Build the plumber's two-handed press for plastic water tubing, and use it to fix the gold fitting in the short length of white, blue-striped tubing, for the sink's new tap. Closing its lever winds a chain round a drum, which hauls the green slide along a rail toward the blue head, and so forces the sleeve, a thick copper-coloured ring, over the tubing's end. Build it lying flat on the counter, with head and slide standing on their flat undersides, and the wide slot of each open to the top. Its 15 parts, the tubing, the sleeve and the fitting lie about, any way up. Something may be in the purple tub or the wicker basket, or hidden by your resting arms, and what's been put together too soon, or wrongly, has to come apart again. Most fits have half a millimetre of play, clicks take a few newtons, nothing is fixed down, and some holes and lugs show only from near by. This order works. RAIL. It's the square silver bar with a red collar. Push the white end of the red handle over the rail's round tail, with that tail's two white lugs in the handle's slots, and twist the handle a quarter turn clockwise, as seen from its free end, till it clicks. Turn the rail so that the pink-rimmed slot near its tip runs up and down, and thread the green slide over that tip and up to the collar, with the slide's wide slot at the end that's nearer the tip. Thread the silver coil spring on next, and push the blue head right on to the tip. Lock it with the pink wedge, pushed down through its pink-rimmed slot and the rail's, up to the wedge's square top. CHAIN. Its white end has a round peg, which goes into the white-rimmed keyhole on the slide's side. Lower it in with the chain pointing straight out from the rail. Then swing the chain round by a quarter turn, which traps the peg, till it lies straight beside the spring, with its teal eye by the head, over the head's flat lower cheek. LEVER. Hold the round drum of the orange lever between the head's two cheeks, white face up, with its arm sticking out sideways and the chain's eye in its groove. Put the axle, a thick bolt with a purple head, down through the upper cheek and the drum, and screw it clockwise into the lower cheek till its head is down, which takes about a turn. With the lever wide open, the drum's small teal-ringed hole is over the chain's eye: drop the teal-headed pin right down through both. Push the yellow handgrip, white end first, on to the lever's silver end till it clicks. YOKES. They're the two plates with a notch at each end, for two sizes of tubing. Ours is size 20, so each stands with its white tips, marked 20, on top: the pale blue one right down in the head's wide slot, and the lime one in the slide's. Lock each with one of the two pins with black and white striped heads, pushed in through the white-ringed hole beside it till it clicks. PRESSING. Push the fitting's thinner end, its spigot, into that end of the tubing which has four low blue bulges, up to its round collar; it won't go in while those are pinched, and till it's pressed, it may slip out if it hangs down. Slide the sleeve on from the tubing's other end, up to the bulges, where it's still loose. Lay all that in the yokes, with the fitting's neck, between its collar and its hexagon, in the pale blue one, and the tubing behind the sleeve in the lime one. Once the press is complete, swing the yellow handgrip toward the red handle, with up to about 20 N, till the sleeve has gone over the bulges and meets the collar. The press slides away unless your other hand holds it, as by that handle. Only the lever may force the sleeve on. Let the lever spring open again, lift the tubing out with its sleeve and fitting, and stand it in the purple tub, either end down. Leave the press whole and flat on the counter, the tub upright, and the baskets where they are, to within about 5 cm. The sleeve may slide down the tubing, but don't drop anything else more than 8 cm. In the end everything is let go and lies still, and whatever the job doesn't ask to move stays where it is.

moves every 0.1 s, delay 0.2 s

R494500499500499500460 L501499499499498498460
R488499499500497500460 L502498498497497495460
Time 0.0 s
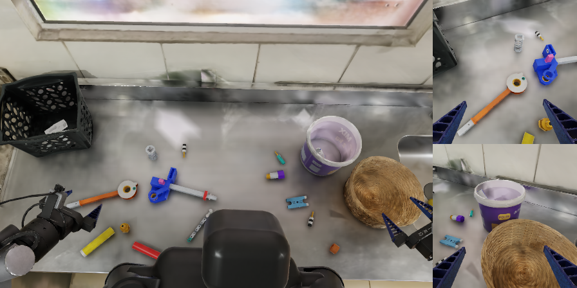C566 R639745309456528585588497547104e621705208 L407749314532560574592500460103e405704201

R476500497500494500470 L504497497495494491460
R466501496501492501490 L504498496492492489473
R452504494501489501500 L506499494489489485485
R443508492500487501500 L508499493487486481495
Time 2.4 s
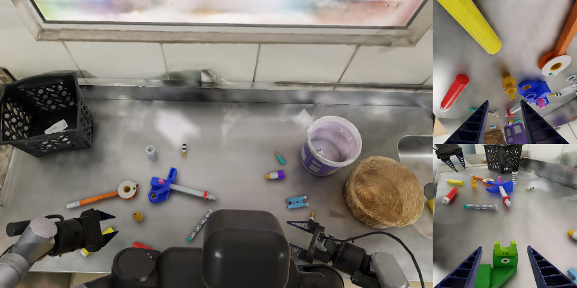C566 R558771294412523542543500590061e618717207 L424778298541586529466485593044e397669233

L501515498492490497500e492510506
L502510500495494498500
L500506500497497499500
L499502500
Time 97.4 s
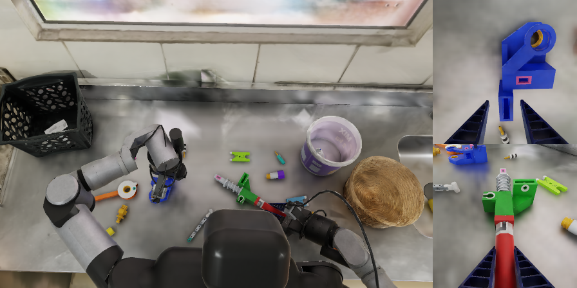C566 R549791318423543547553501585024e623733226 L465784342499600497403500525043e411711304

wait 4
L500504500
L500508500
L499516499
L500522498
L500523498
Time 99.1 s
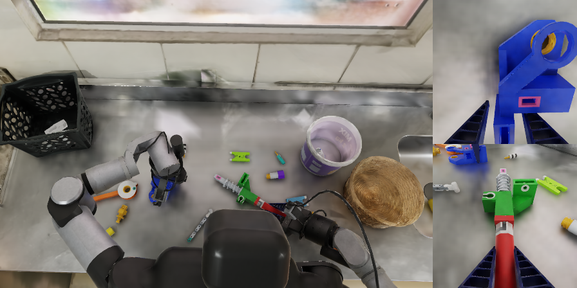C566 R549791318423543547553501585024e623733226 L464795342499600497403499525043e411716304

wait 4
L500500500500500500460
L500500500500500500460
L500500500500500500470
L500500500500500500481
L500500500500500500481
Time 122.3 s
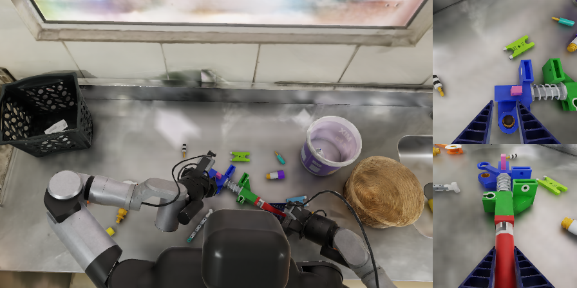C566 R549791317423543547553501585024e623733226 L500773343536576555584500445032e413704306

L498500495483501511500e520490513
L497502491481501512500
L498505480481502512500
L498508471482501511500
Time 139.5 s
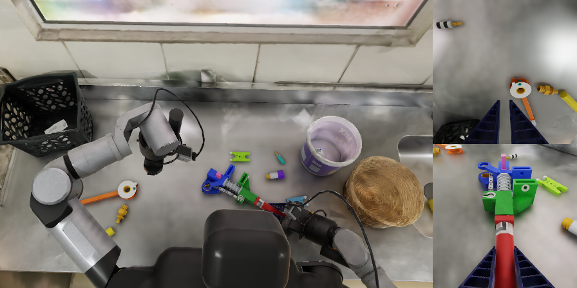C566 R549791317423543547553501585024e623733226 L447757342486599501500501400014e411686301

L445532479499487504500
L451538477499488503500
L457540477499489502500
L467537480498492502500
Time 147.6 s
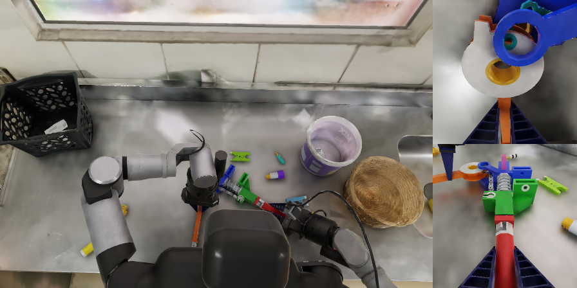C566 R549791317423543547553501585024e623733226 L491792314497597477599500485014e434710316

L505500509500501500490
L503500508500503500490
L501499507500504500490
L499499505500506501490
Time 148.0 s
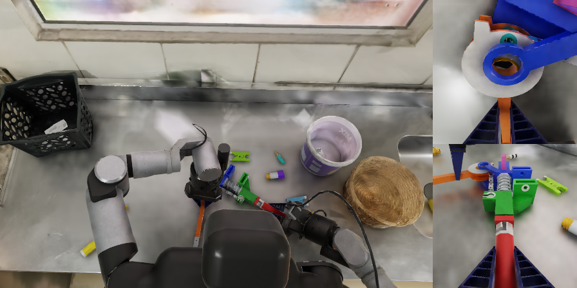C566 R549791317423543547553501585024e623733226 L493792318497597477599499483014e437710317

L497500504500508501490
L496500503501510500490
L494500503501511500490
L494500502500509500490
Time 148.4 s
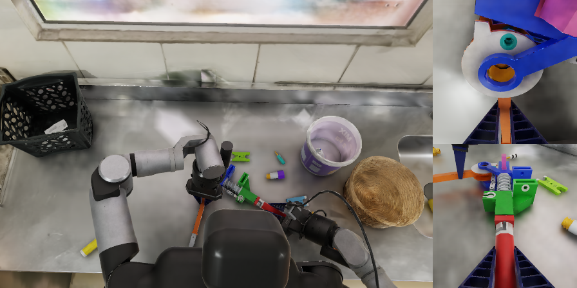C566 R549791317423543547553501585024e623733226 L493792320494597478596500472014e439710318

L496500502500506500490
L498500501
hold
hold
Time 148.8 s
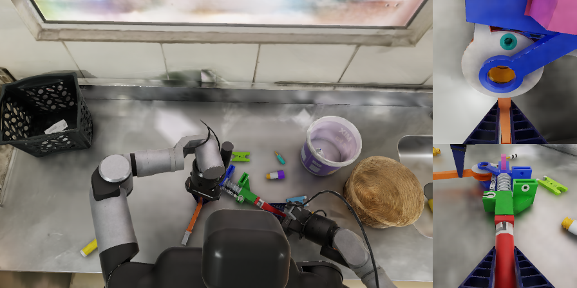C566 R549791317423543547553501585024e623733226 L491792320492597478593499463014e439710318

hold
L499500501
L498500501501500501490
L498500501
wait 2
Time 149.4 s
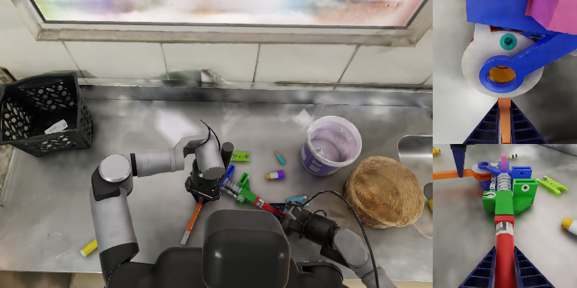C566 R549791317423543547553501585024e623733226 L491792320492597479593500463014e439710318

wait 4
R500500500500500500514 L500500500500500500514
R500500500500500500514 L500500500500500500514
R500500500500500500512 L500500500500500500512
hold
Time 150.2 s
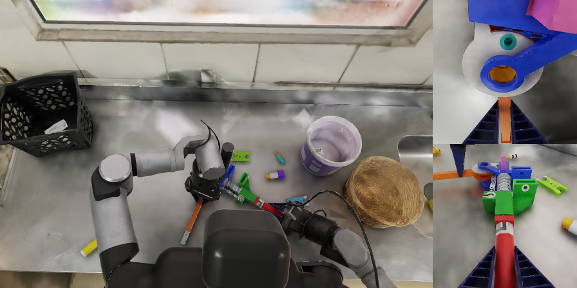C566 R549791317423543547553501585035e623733226 L491792321491597479593500462025e439710318

hold
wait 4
R502497499 L500496500
R503494498 L500493501
R506488498 L500485503501499500500
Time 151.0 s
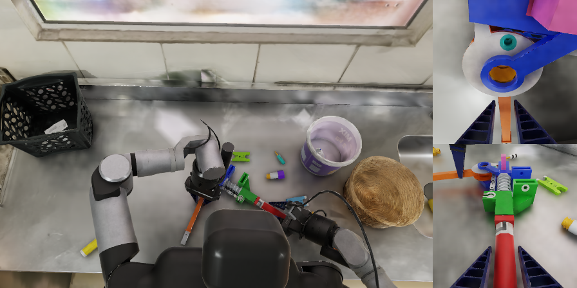C566 R549790317423543547553501585037e623732225 L491792320491597479593501463027e439709318

R508484498499499499500 L498480504
R510482501498496495500 L490473507502495499500
R510482504497494493500 L482469508502492499500
R507483510497492490500 L469467512504488499500
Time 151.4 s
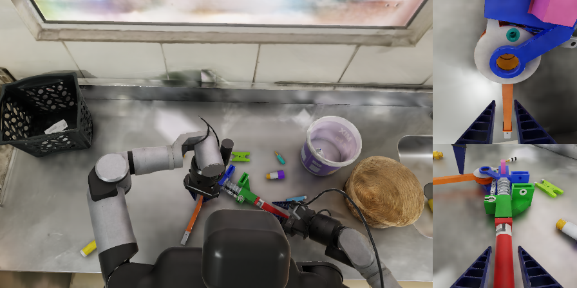C566 R552785316423546544551502586037e626726228 L489784322492598480594501466027e435705317

R505487514496490488500 L461467514505484499500e460472480
R503491518496488486500 L450470516506480499500e454473472
R503496520495489486500 L444474518507478499500
R503498520496489486500 L440479518507476500500
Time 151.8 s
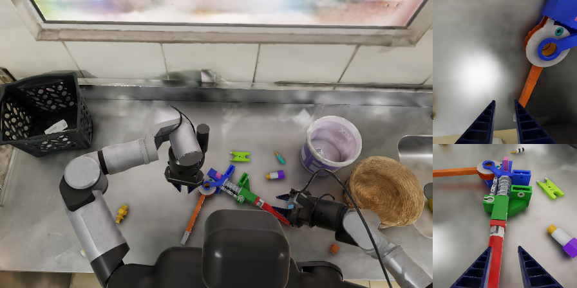C566 R554780321426561530539502592037e631716243 L473771328497599485599501488027e420696309

R503499520497489486500 L439483518507476500500
R502500521498488485500 L440489517507476501500
R501500523498488484500 L441493517507476501500
R501502525499487482500 L452498514506481501500
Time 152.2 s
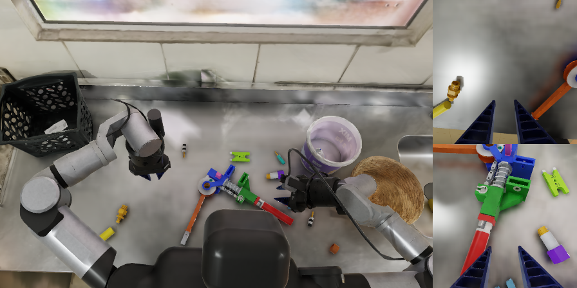C566 R556780328437577514524501597037e630714263 L447764336500600495597501523027e404689296

R501503528499485480500 L459500512505484502500
R501504528500485480500 L473502508503489501500
R502505528501485481500e467490548 L481503506502492501500
R502506522501488484500e472486538 L491502503500497500500
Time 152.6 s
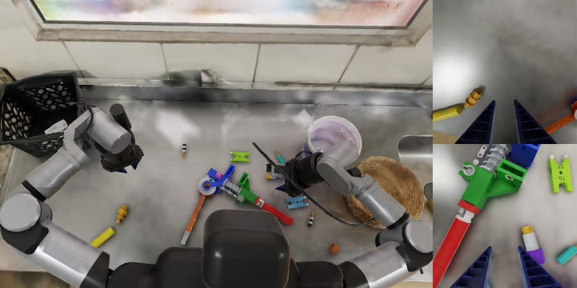C566 R557781339460591502503500600037e621717284 L431763342499600503589500545027e398688288

R503506519501490485500 L497501501
R502505512500493490500
R500503508500496495500
R502502504500499497500e497488505
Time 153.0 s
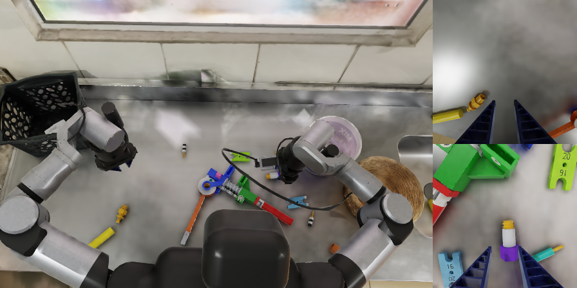C566 R558784346478598497488500599037e612714297 L428763343499600503588500548027e397688287

Re500488502
R503500501
hold
hold
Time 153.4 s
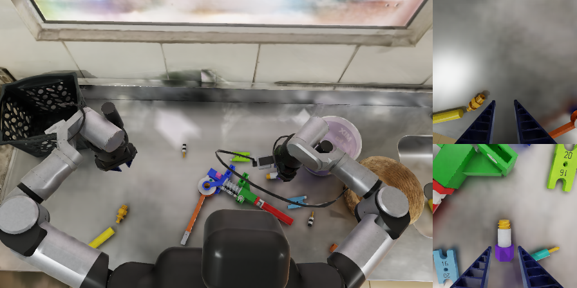C566 R558784347481598497486501599037e610712299 L428763343499600503588500548027e397688287

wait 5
R499504500500500500507
R499508500500500500507
R498516499
R497522499e499497501
R498522498e499494502
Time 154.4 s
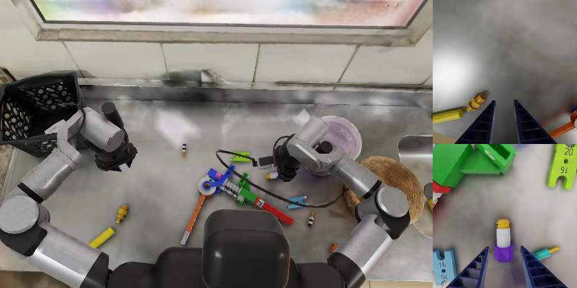C566 R558786347481598498487500599043e610712299 L429763343499600503588500548027e398688287

R501518499
R500512499
R498508499
R499504499e500494501
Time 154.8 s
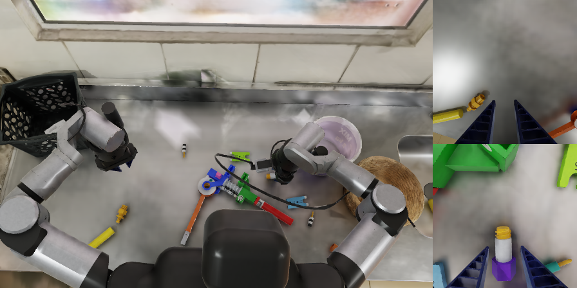C566 R558794347481598497487500599043e609712300 L429763343499600503588500548027e398688287

R499502499e500493501
hold
hold
hold
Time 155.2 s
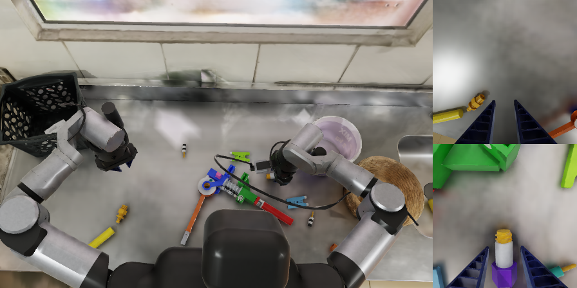C566 R557795347481598497487500599043e609711300 L429763343499600503588500548027e398688287

R499501499500499500460
R499501499500499500460
R500500500500500500472
R500500500500500500481
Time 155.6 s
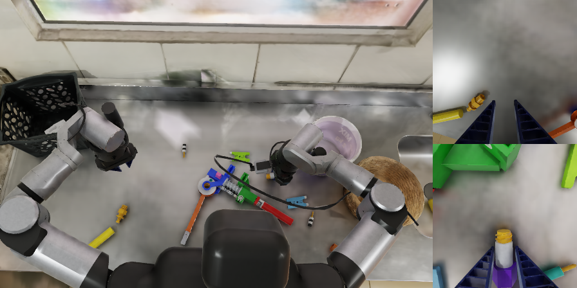C566 R557795347481598497487500599021e609711300 L429763343499600503588500548027e398688287

R500500500500500500480
R500500500500500500480
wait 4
R500497500 L505496500499497500519
R500493500 L511491500498495499519
R499486501501498500490 L523482502496491497511
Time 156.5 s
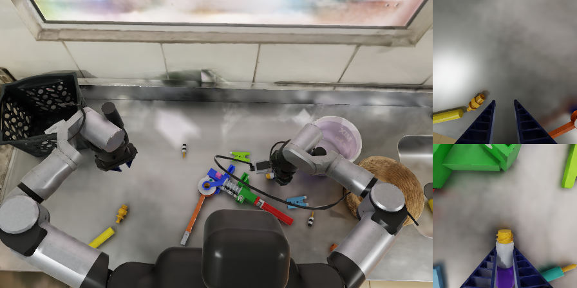C566 R557795347481598497486501599021e609710300 L429763342498600502587500549034e399688288

R498481502502497501490 L531476503494487496500
R495475503504492501490e502479500 L544470504491483494500
R493473504505488501490e501476500 L553466504489479492500
R490473506508482500490 L560466505489477490500
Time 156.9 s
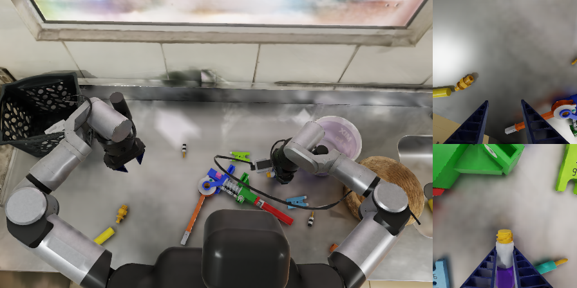C566 R557789347481598498481498598021e610707300 L442755341505599491576502565045e404687295

R488475506510478500490 L562468506490475489500
R484476507512473500490 L565472505490474487500
R481477508513471501490 L567475505491474486500
R480479506513470500490 L565482505492474486500
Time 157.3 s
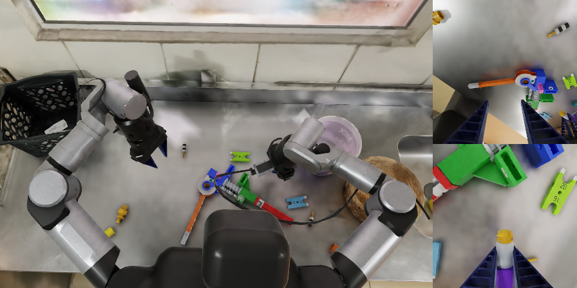C566 R552779350481598505451486586021e610701300 L468742342526594479548506587045e413687303

R481479506514471499490 L564486504494475485500
R480480504514471499490 L553492502495480487500
R480480503514470499490 L542495500496484489500
R479481502514470498490e501490498 L528497501498488493500
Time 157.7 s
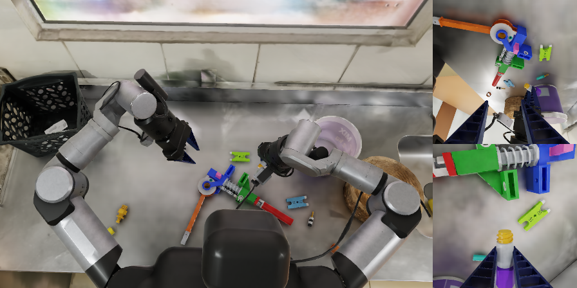C566 R544771352478596514419474553021e610698299 L494737343551584483516510598045e415687305

R479481501514471497490e500490498 L518499500499493496500
R480483498515471496490 L508499500500497498500
R481483497515471497490
R479483496515471497490
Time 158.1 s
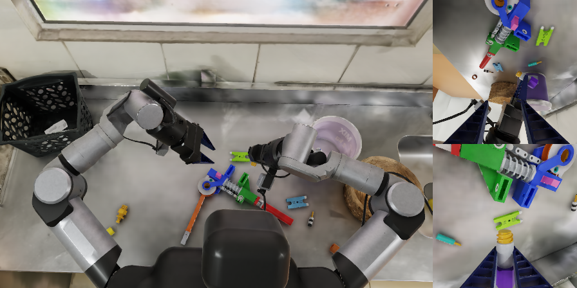C566 R536764352474594523404472507021e611695298 L503736343559580487505512599045e414688305

R479484496516472496490
R479485493516472496490
R480485491516472495490
R480486490516472495490e502505499
